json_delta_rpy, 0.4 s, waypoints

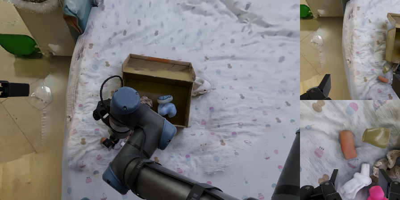R 384 140 89, -4 18 -98, 79 -59 -14, 61. L 377 349 460, 50 -1 -86, 0 -100 1, 88. Camera 118 9 921, 47 2 -88, 5 -100 0

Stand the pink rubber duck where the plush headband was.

{"right": {"position": {"x": -9.1, "y": -73.4, "z": 11.1}, "rotation": {"roll": -18.7, "pitch": 3.7, "yaw": 1.8}, "grip": 0.71}}
